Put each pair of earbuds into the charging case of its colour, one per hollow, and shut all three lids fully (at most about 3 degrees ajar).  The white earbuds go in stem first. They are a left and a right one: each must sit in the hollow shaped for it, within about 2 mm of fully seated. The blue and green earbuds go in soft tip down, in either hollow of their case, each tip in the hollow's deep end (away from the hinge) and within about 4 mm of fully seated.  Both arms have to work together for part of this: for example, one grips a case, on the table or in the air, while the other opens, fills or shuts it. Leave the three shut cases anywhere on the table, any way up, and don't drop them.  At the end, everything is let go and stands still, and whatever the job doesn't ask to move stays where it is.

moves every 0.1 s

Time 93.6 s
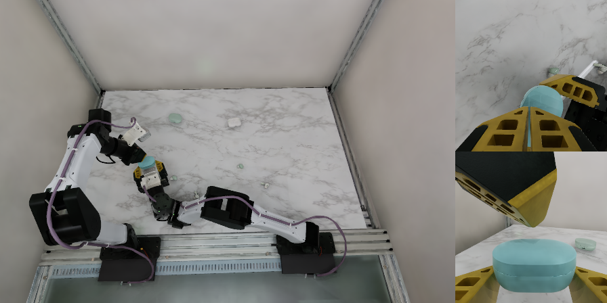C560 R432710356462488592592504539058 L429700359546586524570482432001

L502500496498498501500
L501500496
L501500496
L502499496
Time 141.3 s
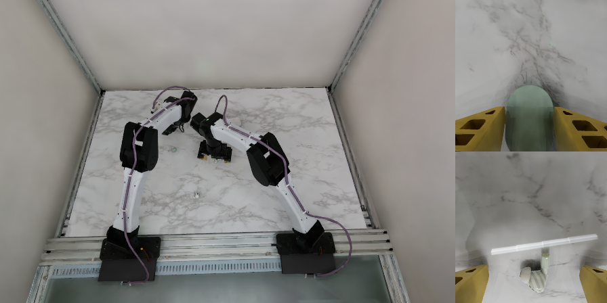C560 R493735373499600498599500484080 L433730413440574531547502588039

L499502499500500500495
L499502499500500500495
L500502499500500500495
L500502499499500500505
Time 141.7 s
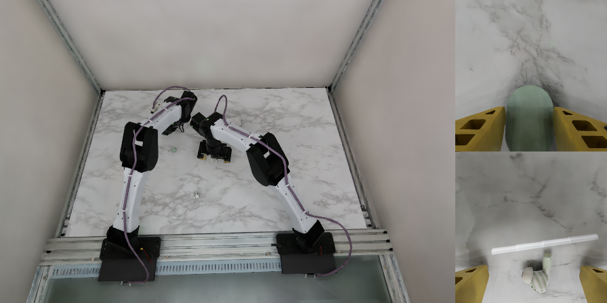C560 R493735373499600498599501485080 L433730413440574531547502588039

R501500498 L501487499499500499500
R501500498 L502473500499501498500
R501500499 L510466501498506492500
R502500499 L519463505498510485500
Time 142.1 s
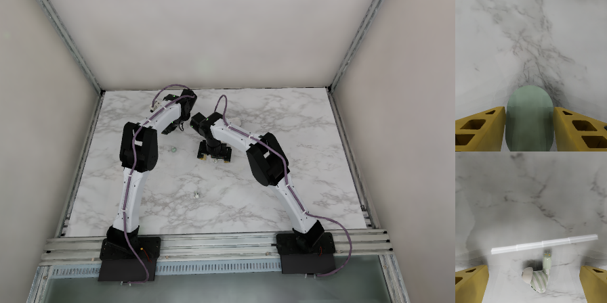C560 R493735373499600498599501485080 L433728413441575529547503588039

L526465505498515480500
L531465508500517477500
R501487499500500500500 L535466509502520477500
R501474500500499501500 L537472510503521477500
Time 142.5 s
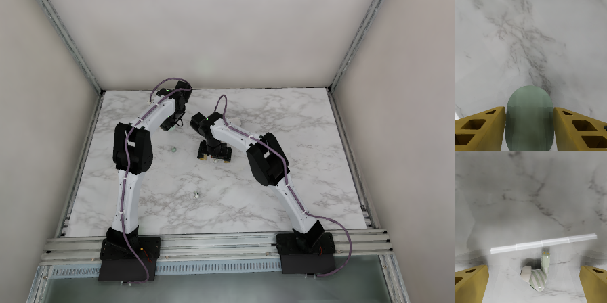C560 R493734373500600497599500485080 L439722412461587531559497581039

R503461502501493507500 L539477510504523477500
R504452503502487513500 L540477512505524477500
R507450502504483518500 L541473512507524477500
R509444504507481521500 L542466514510525477500
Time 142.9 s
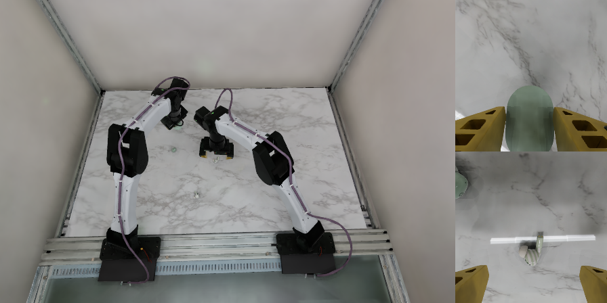C560 R496727373492600494600508496080 L447721412484593534572487569039

R505446505510479523500 L542461514512525478500
R499451508513478524500 L542458514514526478500
R496458508514477524500 L542456513515526479500
R495460509516477523500 L541454511516527479500
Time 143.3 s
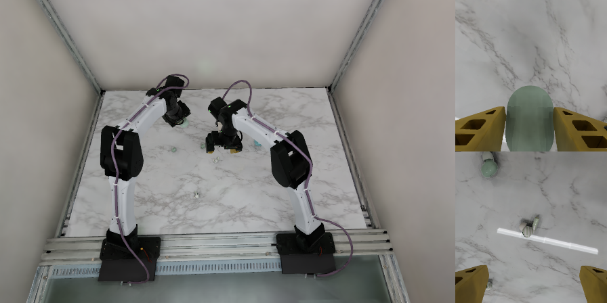C560 R500717373476597494596525515080 L455716412507592539580471552039

R492459513518477523500 L541451510518527479500
R490458516520478524500 L540448508519527480500
R488457520522478524500 L540444507520527480500
R488457521523478523500 L540442506522527480500
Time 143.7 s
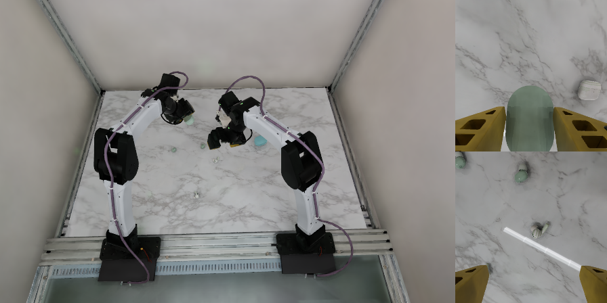C560 R500711376460592498585538536080 L463709412529586542584456533039

R486457525524478522500 L538440504523527481500
R485456526525478521500 L536439501524528481500
R483455529526479521500 L534437500525528481500
R482452533528479521500 L533436497526528481500
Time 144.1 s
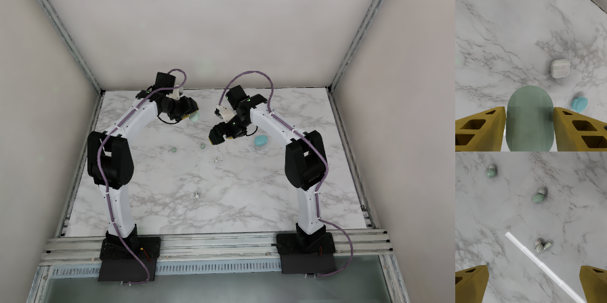C560 R499707382447585500571544556080 L469702410549576543581443510039

R480449538530480521500 L527444500522521485500
R479449541531480521500 L522452502519515488500
R480455542531480519500 L517460504516511491500
R481463541530480518500 L514465504514508493500
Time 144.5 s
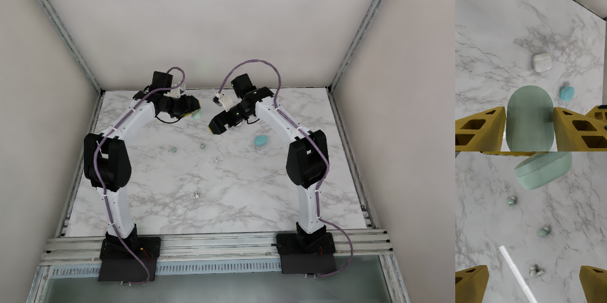C560 R495697392434575508553539576080 L472697409557570543578438498039

R484474530523485514500 L512466505513507493500
R486474527522486513500 L512466505512506493500
R486471526522487512500 L511469505511505494500
R486468528523488513500 L508476504509504496500
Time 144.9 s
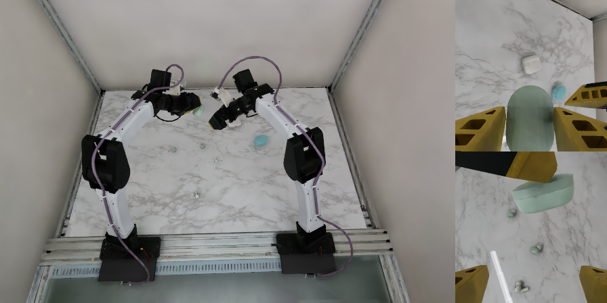C560 R493694398427568509540531586080 L474691409562565545575435490039

R489472522519491511500 L505486504506502497500
R488477519517493510500 L503494503503501499500
R487480518515493509500 L502500502
R485480519515494509500
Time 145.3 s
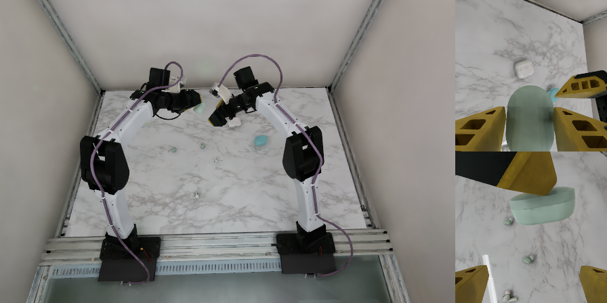C560 R491693402424564511534525591080 L475688410564561547574434486039

R485481518515494509500
R486480516514494509500 L499502501
R486479517514494509500 L499502501
R486479516514495508500 L499502501
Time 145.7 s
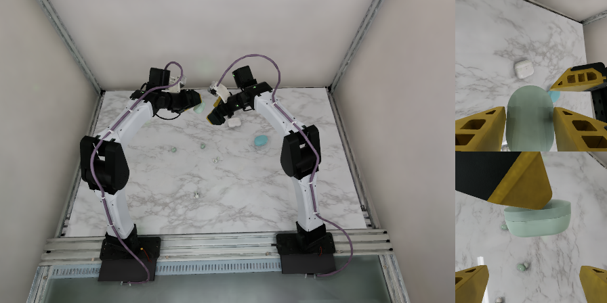C560 R489693405422562511530521593080 L475688410564561547574434486039

R488480513512496508500 L499502501
R490480510511496507500 L499502501
R491480510510497507500 L499502501
R491481509509497507500
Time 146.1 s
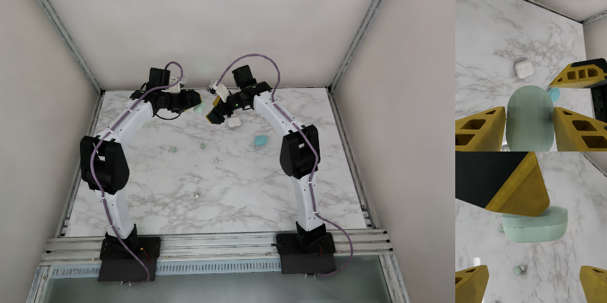C560 R488693405422561512529519594080 L475688410564561547574434486039

R492482509509497507500
R492482509509498507500
R493483508508498506500
R494486507506499504500
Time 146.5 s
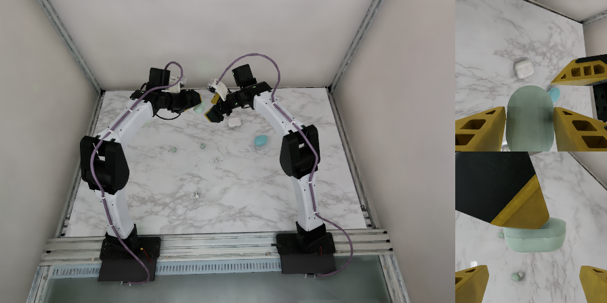C560 R487690407419557513527516595080 L475688410564561547574434486039

R497490504504499503500
R498494503503500502500
hold
hold
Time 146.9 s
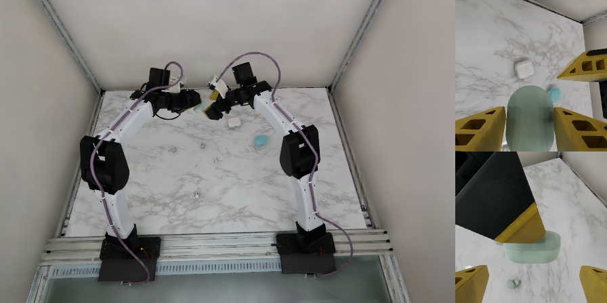C560 R486687408417554515525513596080 L475688410564561547574434486039

R502503498
R502504498
R502504497
R501504497
R501503498
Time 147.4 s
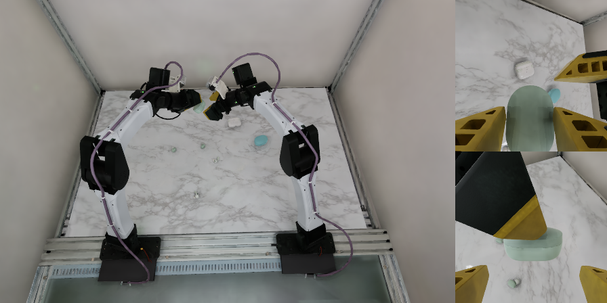C560 R486689408417554514525513596080 L475688410563561547574434486039

hold
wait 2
R497502500501500500500
R492506501502499500500
R489508502
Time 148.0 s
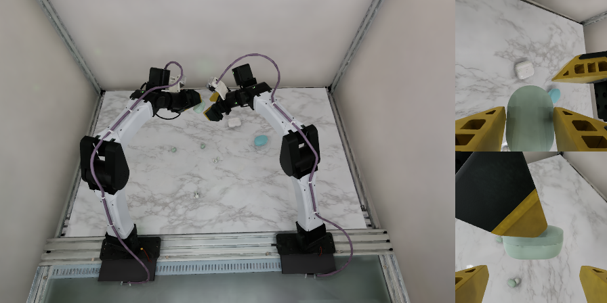C560 R486689408417554514525513596080 L475688410563561547574434486039

R488508505
R487510504502499500500
R488512505
R489514506
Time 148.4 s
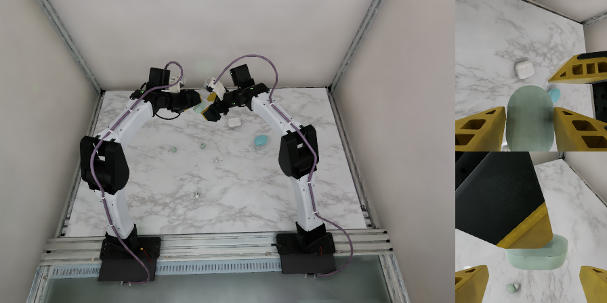C560 R483689408417553514524512596080 L475688410563561547574434486039

R489514507
R488512507
R488509507
R490506507
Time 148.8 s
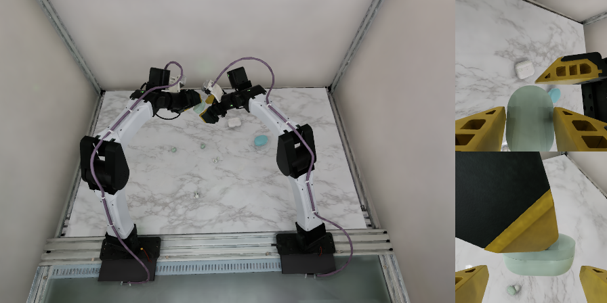C560 R482693408417554513523513596080 L475688410563561547574434486039

R493503508
R494502508
R495502508
R495502508
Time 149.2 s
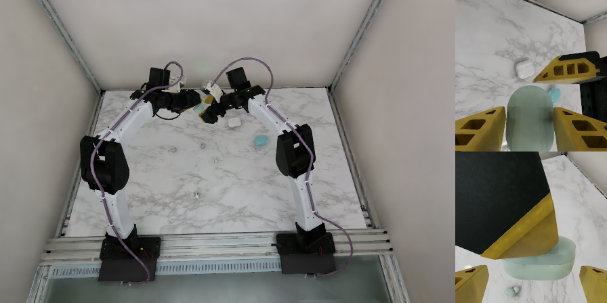C560 R481693408417554513523513596080 L475689410563562547574434486039

R496502507
R497500504
R498499502
R499498501
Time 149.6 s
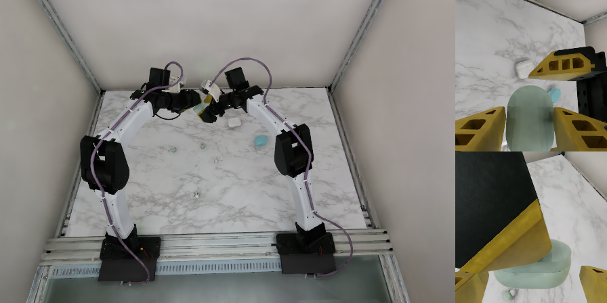C560 R480694409417554514524512596080 L475689410563562547574434486039

hold
hold
hold
hold
hold
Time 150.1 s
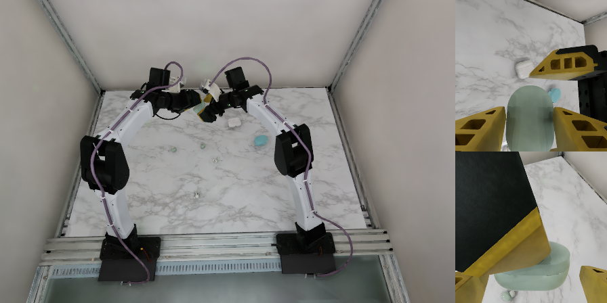C560 R480693410417554515524511596080 L475689410563562547574434486039

R500502499500500500490
R499502498500500500490
R498503498500500500494
R497504497
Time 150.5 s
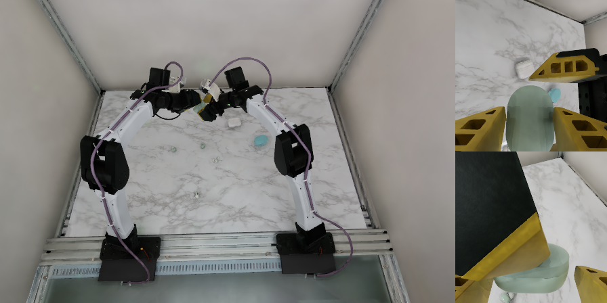C560 R480693410417554515524511596071 L475689410563562547574434486039

R498505497
R500506497
R501506497
R502506497
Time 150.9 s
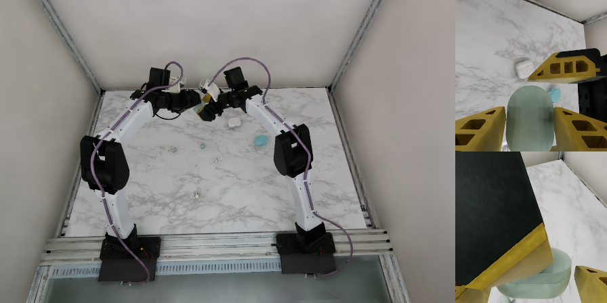C560 R479693410417553515524510597071 L475689410563562547574434486039

R502507497
R501505497
R501501498
R500498499
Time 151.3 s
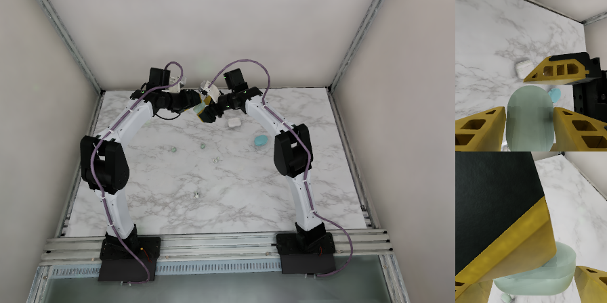C560 R479695409417554515525511596071 L475689410563562547574434486039

R500498499
R500496499
R500497499
R500497499
R500497499
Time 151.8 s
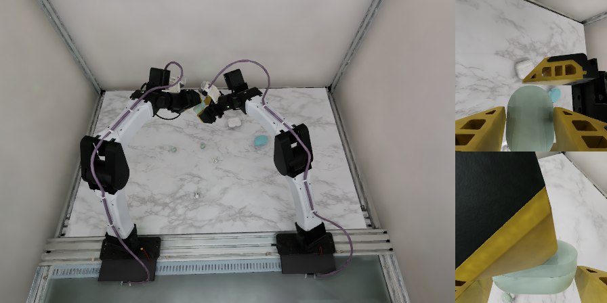C560 R479695409417554514525512596071 L475689410563562547574434486039

R500496500
R500495500
R500495500
R500496500501500501460
R500496500501500501460
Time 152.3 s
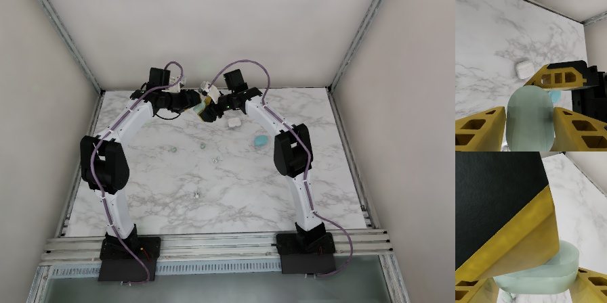C560 R479695409417554514524512596057 L475689410563562547574434486039

R500496500501500501460
R500496500501500501460
R500496500501500500460
R500496500
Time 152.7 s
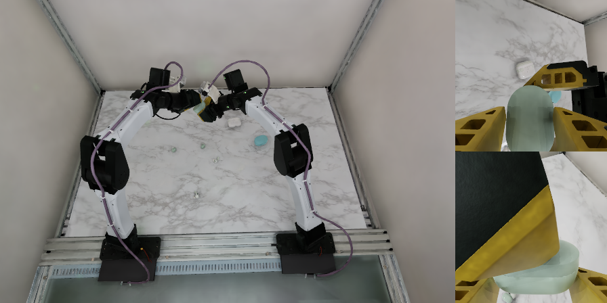C560 R479696409417554514524512596057 L475689410563562547574434486039

R501496500
R500495501502501504490 L499497501498500495500
R500495502504502508490 L497496502497500491500
R500494503506503513490 L497494503496501485500
R499493505508503517490 L495494506495500480500
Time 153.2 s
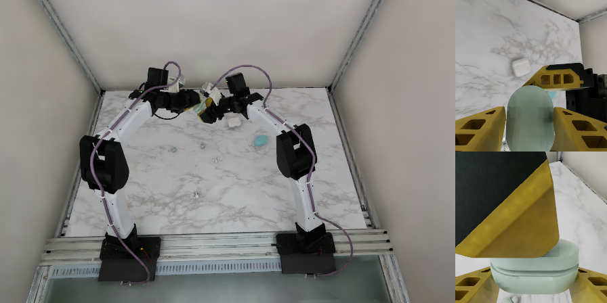C560 R479695408414548518527513596057 L475688410568559544570429487039

R499493508509503519490 L494494508495499477500
R498494509510503520490 L493494510495499476500
R498492509511503520490 L494494510495499476500
R499490508511503521490 L495492511495499475500
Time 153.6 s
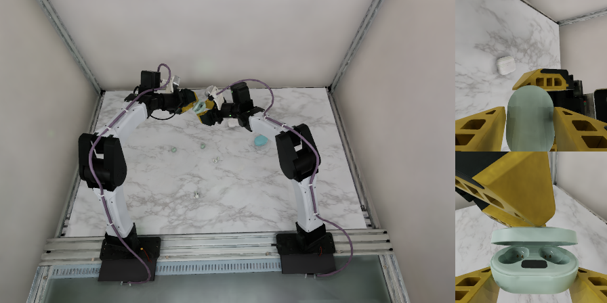C560 R478696409408530524529513595057 L473688411579546540553416492039

R500488508512503521490 L495490510495499475500
R500487508512503521490 L495490510495499476500
R499490508512503521490 L494493511494499477500
R499495509512503521490 L492499511493499478500
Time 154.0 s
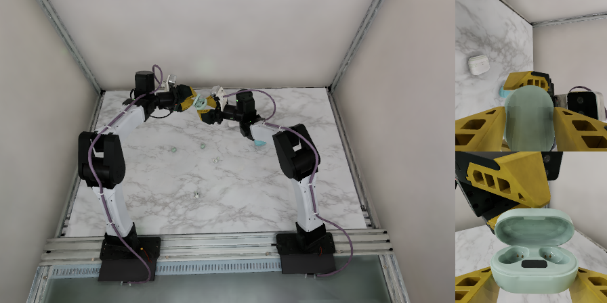C560 R479692411405509531532510594057 L473684413588528538532405497039

R499501508510503521490 L492505510492499479500
R499502506510503521490 L492506508491499479500
R500499504511504522490 L492504507491499479500
R500497503512504522490 L492502506492499479500
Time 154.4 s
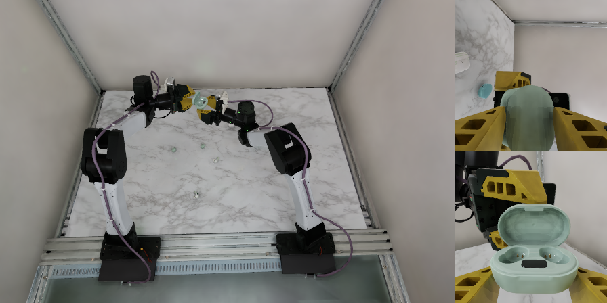C560 R479693413407489535534510594057 L472685416592513536511401505039

R500497502510503517490 L493501504494499485500
R500496501508502511490 L493501503497499490500
R499494500506501506490 L492498502500498495500
R498496500506500504490 L491499501501498497500
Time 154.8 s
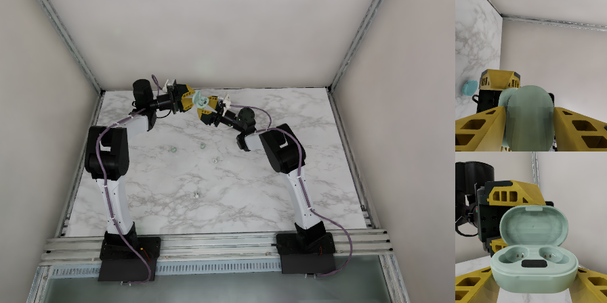C560 R479693413410479537536510593057 L473684416594505534502400509039

R498500500504499503490 L491504502500497499500
R497502501504499502490 L491505502500497499500
R498502501503499502490 L491506502
R499502501 L493505502
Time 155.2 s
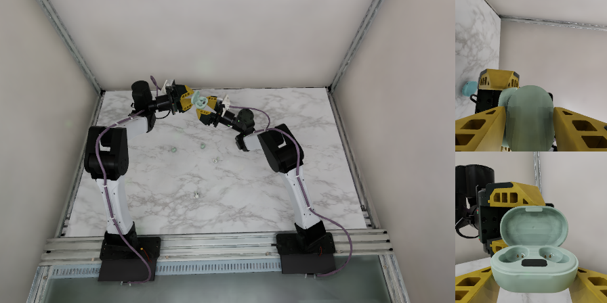C560 R478693413410476536535508593057 L472685416594503535501400507039

L496504502
R502499501 L497502503
R502499501 L497502503
R502499501 L497502503
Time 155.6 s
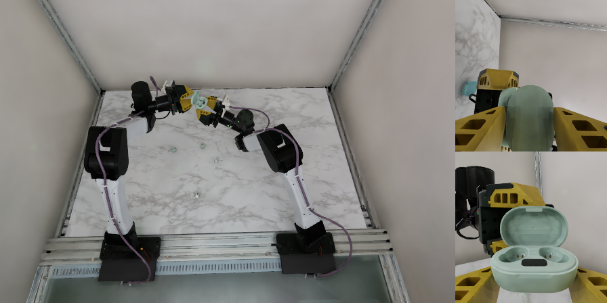C560 R478693413410475535534508594057 L472685415594503535500400508039

L497502503
L497502503
L498502502
L498502502
L498502502
L498502502
L498502502
L498502502
L498502502
L498502502
L498502502
L498502502
L498502502499499500515
L498502502499499500515
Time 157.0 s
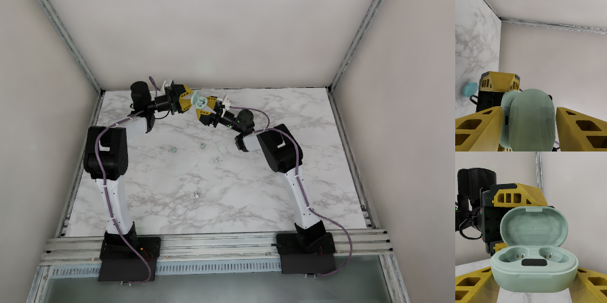C560 R478692412409474533533507594057 L469685417592504539500400509048

L501501500499500500510
R500507504496502498490 L515498491501506500500
R500509506495502498490 L524495485503509500500
R500509506494502498490 L521494486503508500500
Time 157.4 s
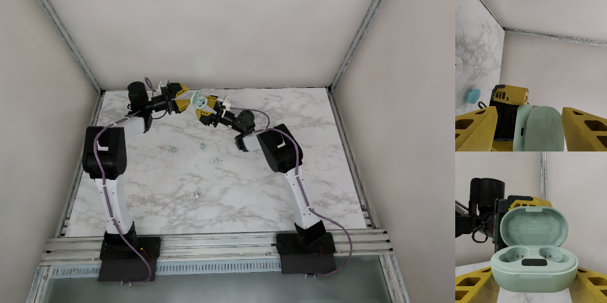C560 R478691411409472532532504595057 L468687419591505541500401511053

R508506514496500499490 L501492488502505500500
R517502521498499501490 L482490489501503500500
R528498527500496502490 L485494496496497502500
R536502530500495501490 L493496503492493503500
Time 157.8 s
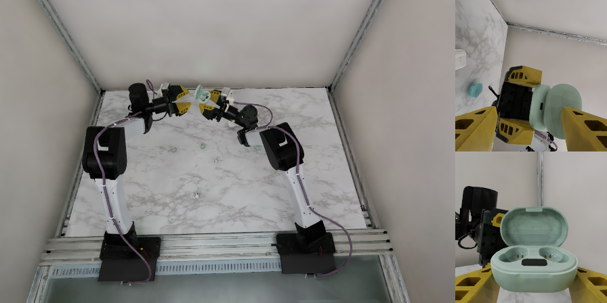C560 R483688418410470531532501595057 L467690417591507540500402518053

R532506523499493501490 L503492505493492504500
R531506517500492500490 L511491508493489506500
R530505512500490500490 L516490511493488508500
R527505509500491499490 L515485512495488508500
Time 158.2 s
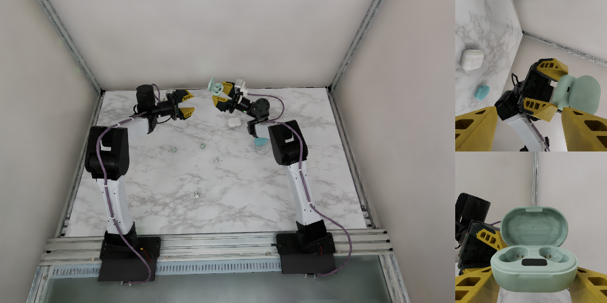C560 R493688426409469528530498596057 L470697418588518544503406533053

R515506503499492499490 L516486514495487510500
R507508499497495499490 L516491514493485513500
R500509497496496500490 L518498510492484516500
R498509497496497500490 L518503506491484519500
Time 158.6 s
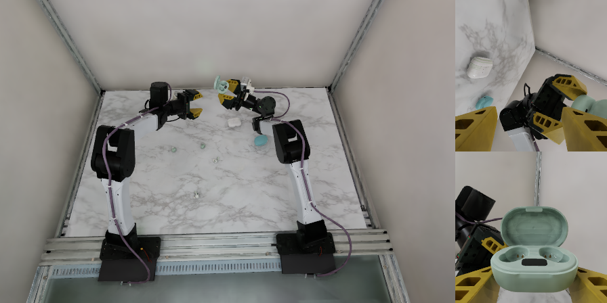C560 R498687428408469523526496596057 L479702421578536550510412547053

R498509498496497501490 L514509500491485521500
R498509499496498501490 L508511498491485523500
R498508500496498500490 L503514494492486525500
R498505500 L500516491492487526500
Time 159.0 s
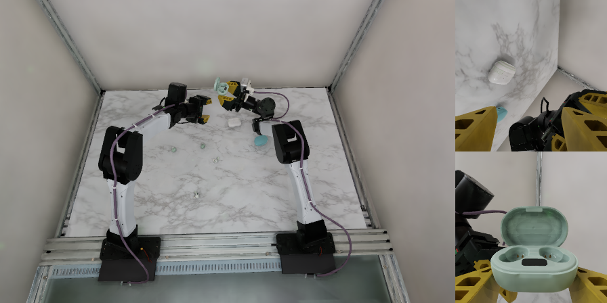C560 R498689428407470523524498597057 L486709418563558551522423560053

L497518487493489527500
L494519485494490528500
L491521483495491529500
L488522481495492530500
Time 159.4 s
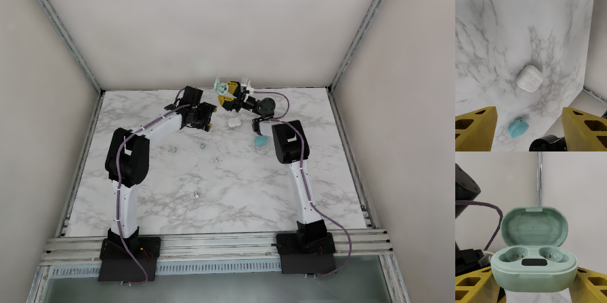C560 R498689428407470522524499597057 L489715411543576549534436568053

L486522480496493531500
L483522479496494532500
L480520478497495533500
L479517478498496534500
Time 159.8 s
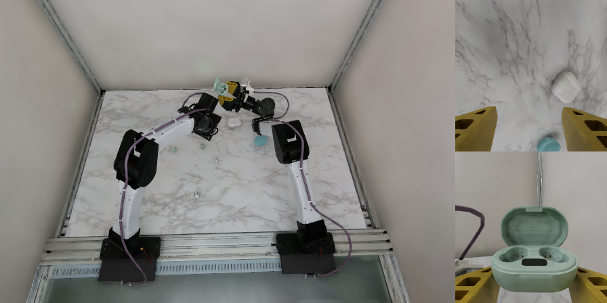C560 R498689427407470522523499597057 L489722403519587546548451573053

L477512478500498534500
L476508479501499534500
L474503479502500534500
L474499481502501534500
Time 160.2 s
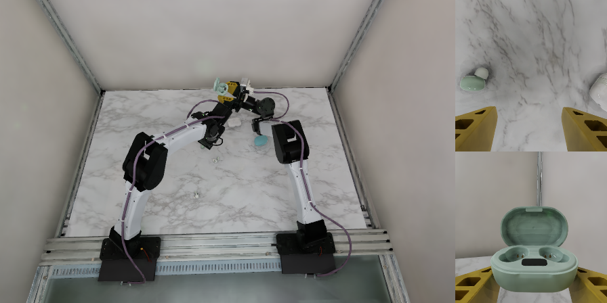C560 R498689428407470522523499597057 L487726395494589544560467573053

L474495482503502534500
L475493483504503535500
L475491484505504535500
L475490485505505535500
